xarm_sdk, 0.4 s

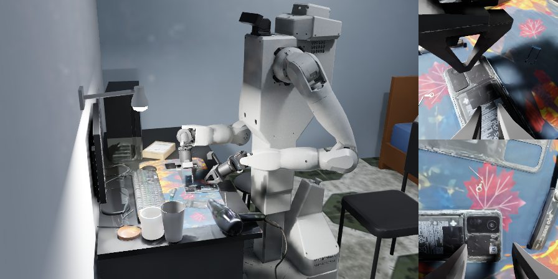R 473 63 54, 1 24 -97, 98 -20 -4, 45. L 387 79 51, 67 -47 -58, -60 -79 -6, 16. Camera 950 1706 879, -31 -89 -34, -94 33 0
right.set_servo_cartesian([472.8, 63.2, 54.1, -177.5, -13.5, 77.7])
right.set_gripper_position(425)
left.set_servo_cartesian([386.8, 78.6, 50.7, -174.5, -54.4, -41.7])
left.set_gripper_position(152)

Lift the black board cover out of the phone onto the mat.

right.set_servo_cartesian([470.2, 68.0, 53.9, -177.5, -13.5, 78.2])
right.set_gripper_position(431)
left.set_servo_cartesian([386.7, 78.6, 50.6, -174.6, -54.3, -41.6])
left.set_gripper_position(156)
